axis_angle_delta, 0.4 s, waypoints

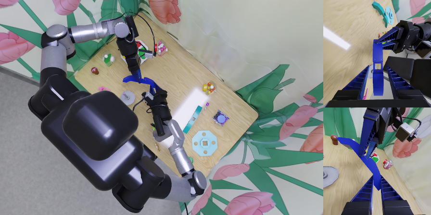R 323 62 142, 45 83 -34, 85 -27 46, 19. L 294 125 159, -28 -69 -67, -53 -47 71, 54. Camera 157 -153 1235, 9 8 -99, 68 -73 0

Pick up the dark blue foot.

right position: 0.0 0.0 0.0; rotation: 0.12 0.12 0.99 0.1; gripper: 0.0
left position: -0.1 -0.2 -0.1; gripper: 5.0
